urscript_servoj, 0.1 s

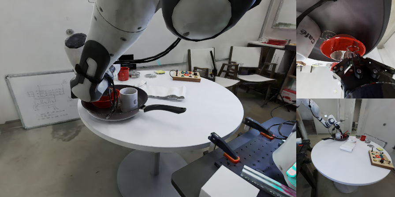R joints 65 70 -44 -87 18 162 55, 716 330 67, 56 -21 -80, 35 94 0, 6. Camera -18 480 402, 75 -47 -45, -52 -85 2
servoj([1.1421, 1.2162, -0.7687, -1.5152, 0.3226, 2.8266, 0.9617])
rq_move(237)

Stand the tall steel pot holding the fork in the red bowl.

servoj([1.1385, 1.2066, -0.7611, -1.5237, 0.3225, 2.8273, 0.9547])
rq_move(163)
